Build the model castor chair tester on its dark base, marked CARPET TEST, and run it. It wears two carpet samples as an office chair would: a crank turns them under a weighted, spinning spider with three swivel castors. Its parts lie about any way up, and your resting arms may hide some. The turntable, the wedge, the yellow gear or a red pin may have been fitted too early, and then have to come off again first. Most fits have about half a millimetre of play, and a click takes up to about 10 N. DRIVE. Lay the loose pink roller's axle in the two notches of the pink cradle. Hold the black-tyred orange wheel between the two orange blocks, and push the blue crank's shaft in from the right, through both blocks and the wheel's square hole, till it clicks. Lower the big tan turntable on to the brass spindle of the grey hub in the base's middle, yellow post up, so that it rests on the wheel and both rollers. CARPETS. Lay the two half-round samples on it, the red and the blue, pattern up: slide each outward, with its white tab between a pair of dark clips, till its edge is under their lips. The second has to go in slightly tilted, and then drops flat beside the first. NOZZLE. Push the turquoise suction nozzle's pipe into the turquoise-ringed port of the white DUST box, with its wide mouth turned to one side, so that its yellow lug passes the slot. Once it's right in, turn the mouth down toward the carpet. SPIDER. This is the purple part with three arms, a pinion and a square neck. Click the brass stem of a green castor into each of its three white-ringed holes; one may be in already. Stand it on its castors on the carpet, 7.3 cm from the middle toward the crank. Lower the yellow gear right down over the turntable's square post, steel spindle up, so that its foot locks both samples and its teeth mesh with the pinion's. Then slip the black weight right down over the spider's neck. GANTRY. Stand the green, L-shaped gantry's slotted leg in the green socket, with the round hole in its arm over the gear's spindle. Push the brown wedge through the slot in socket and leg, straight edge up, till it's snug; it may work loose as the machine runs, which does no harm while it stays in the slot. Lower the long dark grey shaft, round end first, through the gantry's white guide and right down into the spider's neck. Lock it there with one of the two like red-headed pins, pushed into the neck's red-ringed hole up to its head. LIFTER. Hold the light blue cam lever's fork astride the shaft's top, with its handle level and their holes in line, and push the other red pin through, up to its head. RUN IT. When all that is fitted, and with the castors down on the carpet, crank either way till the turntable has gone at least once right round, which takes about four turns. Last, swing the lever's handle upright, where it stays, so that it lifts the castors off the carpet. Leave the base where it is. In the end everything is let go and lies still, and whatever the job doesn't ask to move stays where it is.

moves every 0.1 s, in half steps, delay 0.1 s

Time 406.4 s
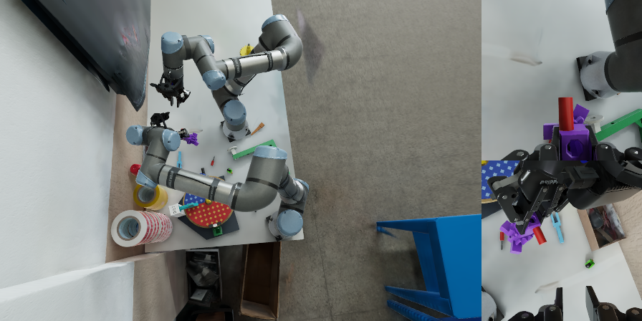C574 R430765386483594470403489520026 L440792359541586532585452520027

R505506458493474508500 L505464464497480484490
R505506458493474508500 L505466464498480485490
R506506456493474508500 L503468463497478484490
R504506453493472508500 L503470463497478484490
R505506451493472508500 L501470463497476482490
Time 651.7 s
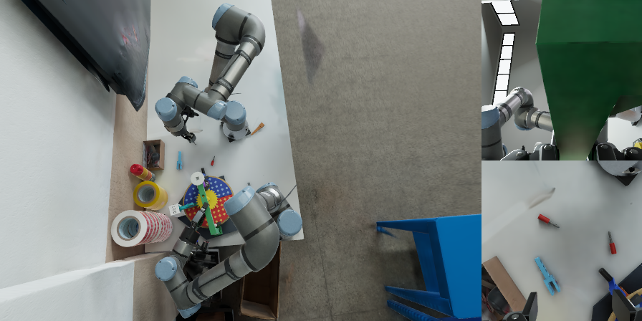C574 R437792357500600500591500458074 L470785279544501590499600500027

L500508500
L500506500
L500504500
hold
hold
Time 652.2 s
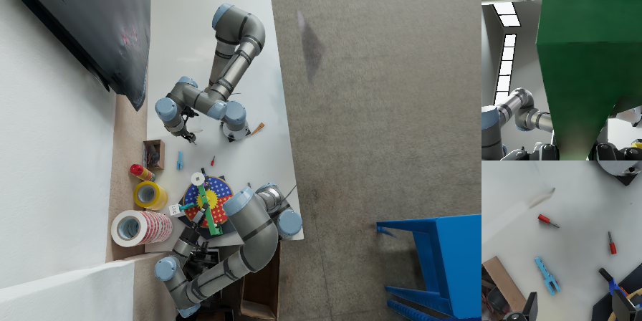C574 R437792357500600500591500458074 L470786279545500589500600501027

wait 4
L499506502
L497512503
L497514503
L497514503
L499512502
L500512500
L500510500
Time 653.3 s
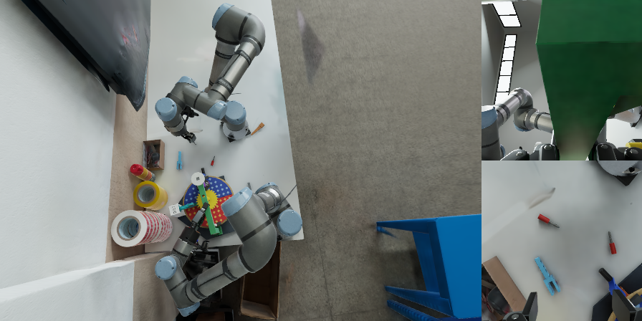C574 R437792357500600500591500458074 L470788280545500589500600501027

L500510500
L500510500
L500510500
L500516500
L498520499
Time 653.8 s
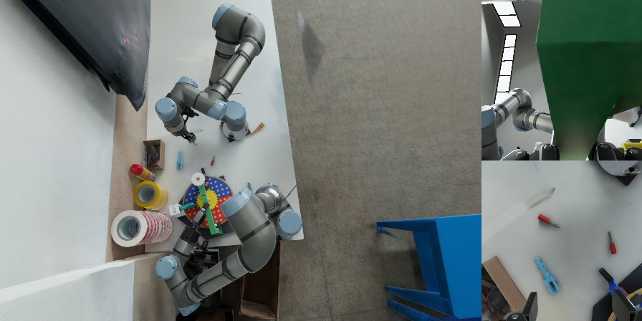C574 R437792357500600500591500458074 L470789280545500589500600501027

L498524499
L498526499
L500524500
L500522500
L500522500
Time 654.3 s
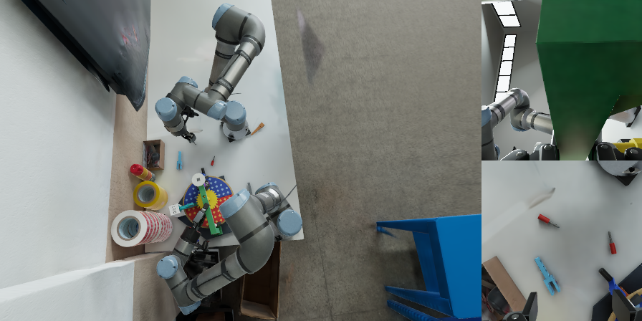C574 R437792357500600500591500458074 L470793280545499589500600501027

L500520500
L500516500
L500514500
L500510500
L500510500
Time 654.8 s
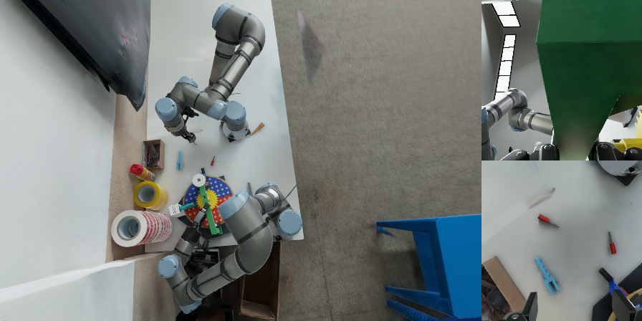C574 R437792357500600500591500458074 L470796280545500589500600501027

L498510499
L498510499
L498510499
L500510500
L500510500
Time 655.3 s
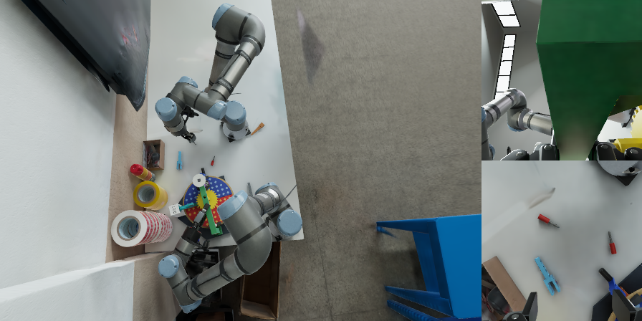C574 R437792357500600500591500458074 L470797280545499589500600501027

L500508500
L500506500
L500506500
L500506500
L500506500
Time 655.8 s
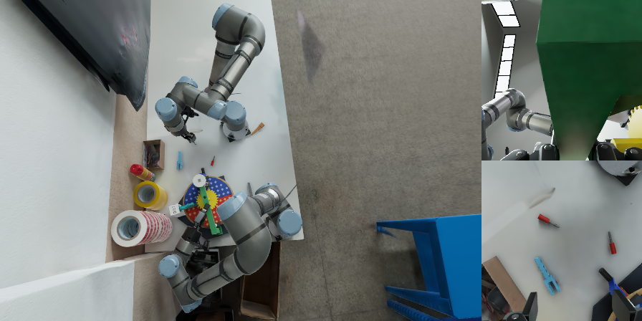C574 R437792357500600500591500458074 L470798280545500589500600501027

L500506500
L498506499
L498508499
L498508499
L500506500
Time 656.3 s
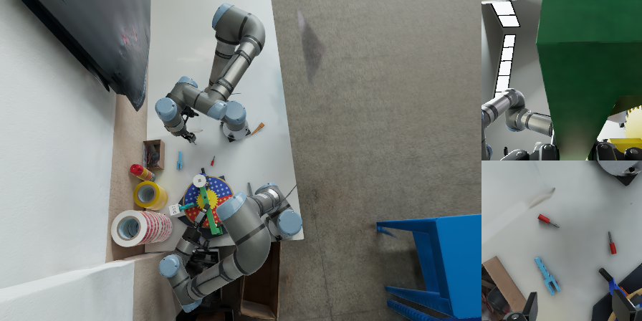C574 R437792357500600500591500458074 L470799280545499589500600501027

L500506500
L500506500
L500506500
hold
hold
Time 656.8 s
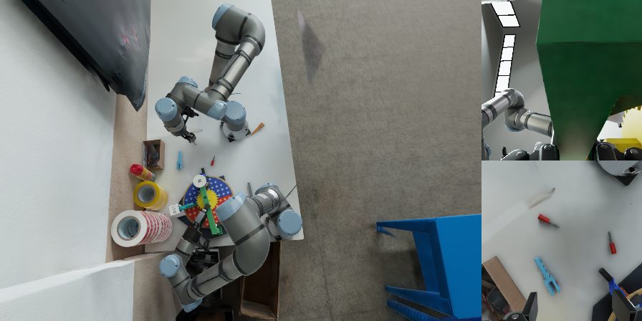C574 R437792357500600500591500458074 L470800280545499589500600501027

hold
hold
L500500500
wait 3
L500500500500500500514
L500500500500500500514
L500500500500500500514
L500500500500500500514
L500500500500500500514
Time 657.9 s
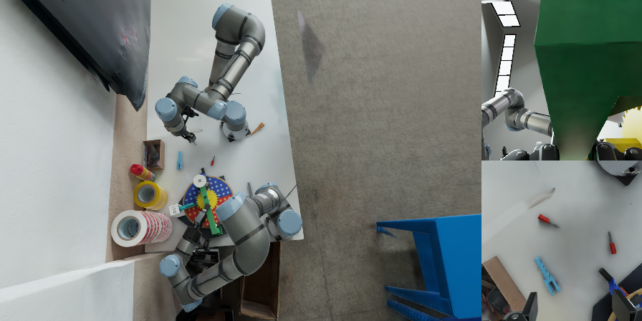C574 R437792357500600500591500458074 L470801280545499589500600501034

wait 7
L495500490
L491500482
L489500476
L490500478
L488500477
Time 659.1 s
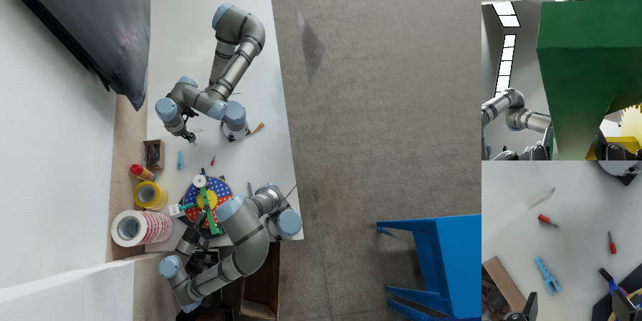C574 R437792357500600500591500458074 L469801278545499589500600501042

L488500477
L489500476
L489500476
L490500478
L490500480
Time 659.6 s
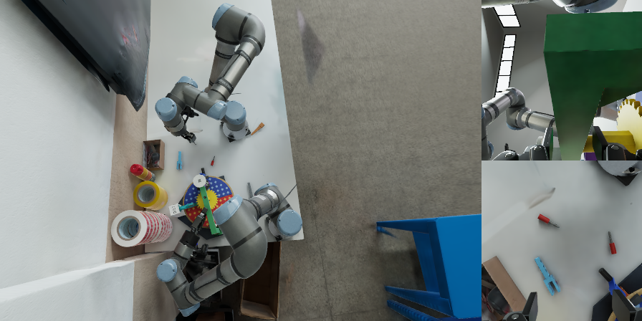C574 R437792357500600500591500458074 L467801275545499589500600501042

L491500481
L491500482
L493500483
L494500486
L494500486
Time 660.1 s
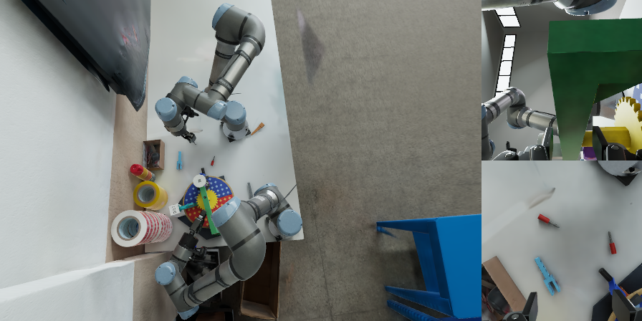C574 R437792357500600500591500458074 L466801273545499589500600501042

L495500488
L495500488
L495500490
L495500490
L497500491
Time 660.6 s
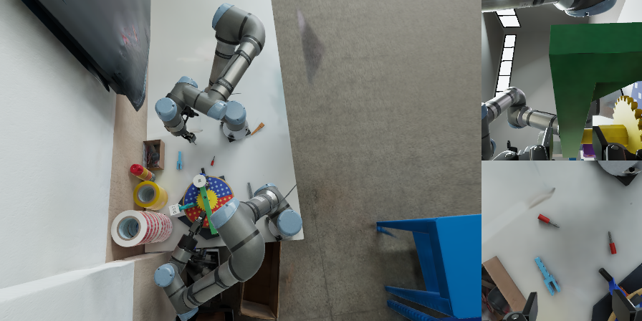C574 R437792357500600500591500458074 L465801271545499589500600501042

L497500491
L497500491
L497500491
L497500491
L495500490
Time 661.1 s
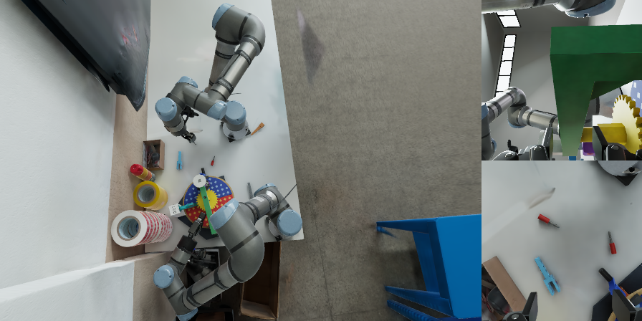C574 R437792357500600500591500458074 L465801270545499589500600501042

L495500490
L496500492
L497500495
L499500496
hold
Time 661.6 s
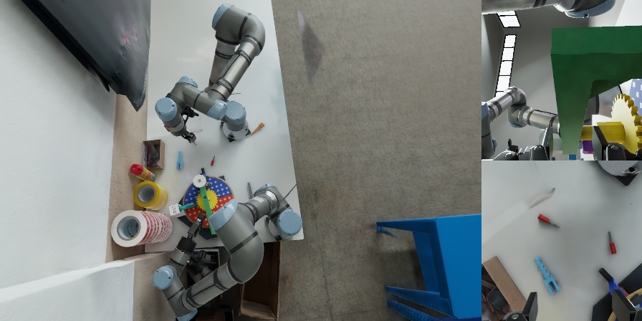C574 R437792357500600500591500458074 L464801269545499589500600501042

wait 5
L485470508490496499500
L471440514480490498500
L462404541465484497500
L461376565454480498500
L471366592446476498493
L484364612442474498493
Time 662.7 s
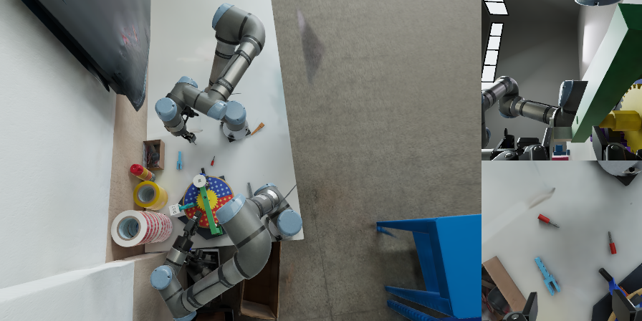C574 R437792357500600500591500458074 L460791272540510591502599488042

L492398592454480498493
L501426576465484499490
L506452561475488500500
L509466551479490500500
L512472548481492500500
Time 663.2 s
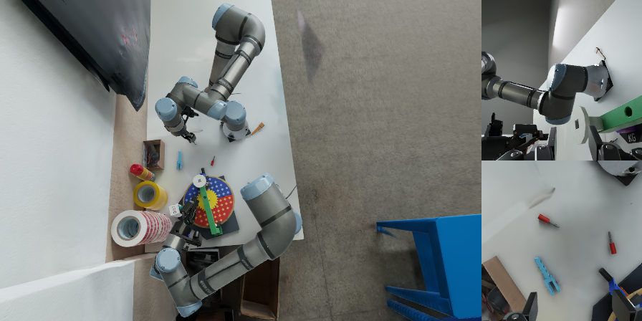C574 R437792357500600500591500458074 L459777285531530590505594467034

L513476546481492500500
L513478544483494501500
L513478544483494501500
L513480540485494500500
L515484540485494500500
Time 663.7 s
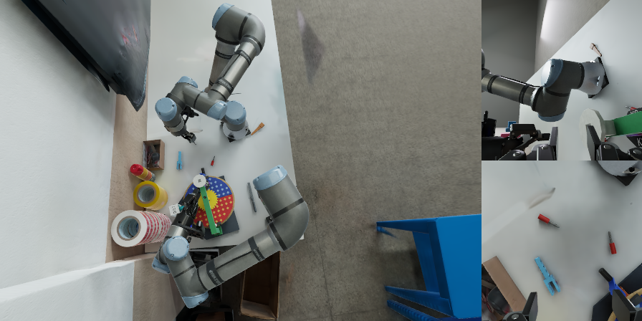C574 R437792357500600500591500458074 L461773291527539588506591458031

L517486541485494500500
L520488544485494500500
L522490545485494500500
L521490546485494502500
L521492546485494502500
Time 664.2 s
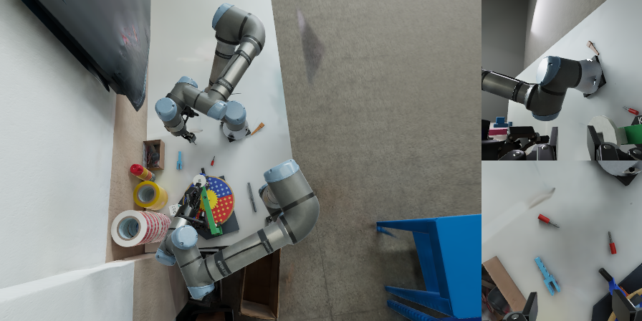C574 R437792357500600500591500458074 L463771297525545586508587451031

L521492546485494502500
L522492545485494500500
L524494545485494500500
L526496544485496500500
L526498544485496500500
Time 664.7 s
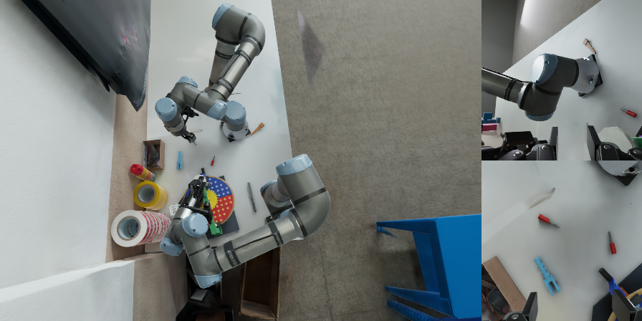C574 R437792357500600500591500458074 L466770304522552583510583445031

L526500544485496500500
L526502544487496500500
L528502544487494502500
L528502544487494502500
L528502544487494502500
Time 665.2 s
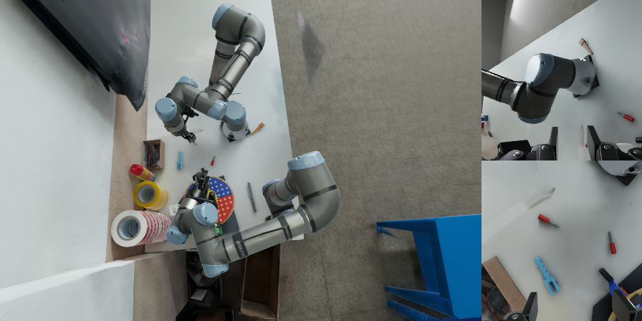C574 R437792357500600500591500458074 L470770310520558579512579439031

L528504544487496500500
L529504543487496500500
L529506543489496501500
L529508541489496501500
L529508541489496501500
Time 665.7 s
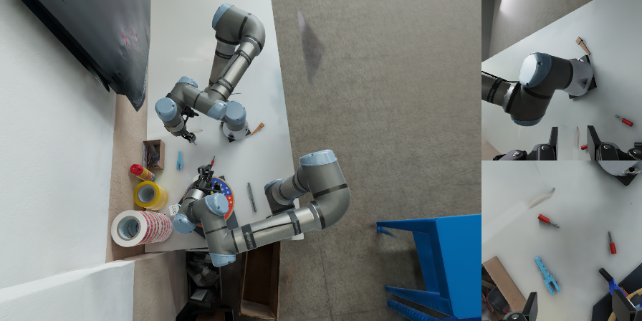C574 R437792357500600500591500458074 L474770316518563575513575435031

L529510541489496501500
L529510541489496501500
L529510541487496500500
L531510541489496501500
L531512541489496501500
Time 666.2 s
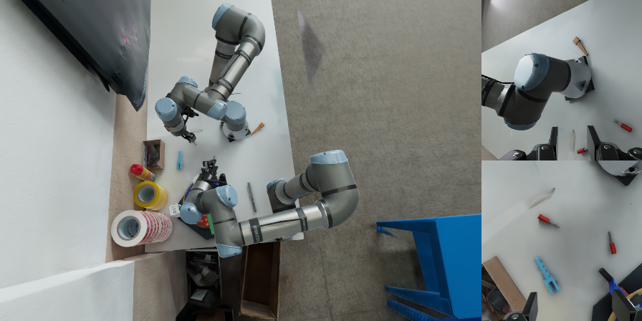C574 R437792357500600500591500458074 L478772322516567572515571431031

L531512541489496501500
L532514539489496501500
L530514539489496501500
L530514539489496501500
L530514539489496501500
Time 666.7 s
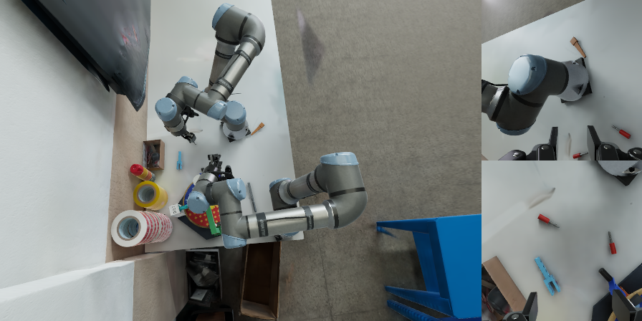C574 R437792357500600500591500458074 L483774328515571568516567427031

L530514539489496501500
L532514539489496501500
L532516537491496501500
L532516537491496501500
L530518537491496501500
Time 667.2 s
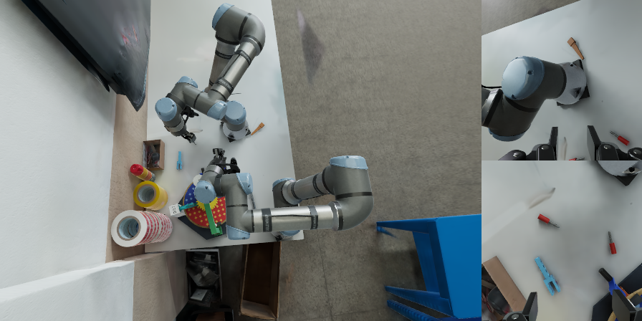C574 R437792357500600500591500458074 L487776333513575565518563424031

L530518537491496501500
L530518537491496501500
L530518537491496501500
L530518537491496501500
L530518537491496501500
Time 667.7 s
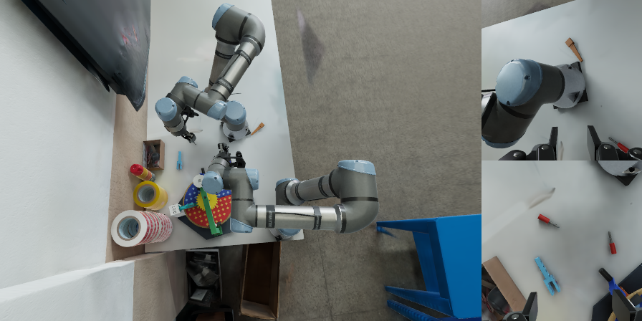C574 R437792357500600500591500458074 L491778339511578561519559422031

L531520535491496501500
L531520535492496500500
L531520535492496500500
L531520535492496500500
L531520535491496501500
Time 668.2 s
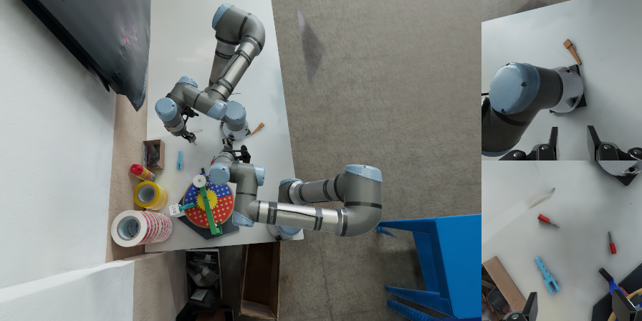C574 R437792357500600500591500458074 L495781344510581558521555419031

L531522535491496501500
L531522535491496501500
L531522535491496501500
L531522535491494501500
L531524535492494500500
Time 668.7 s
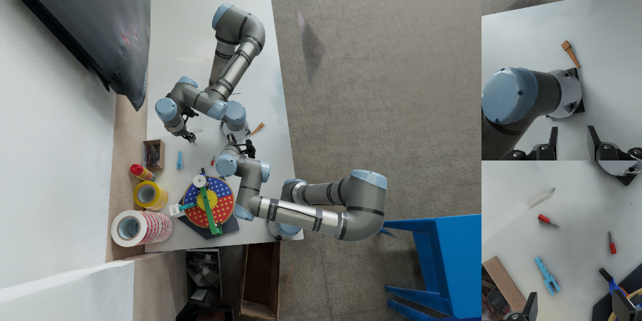C574 R437792357500600500591500458074 L500784349508584554523552417031

L531524535492494500500
L531524535492496500500
L529524534492496500500
L529524534491496501500
L529524534491496501500
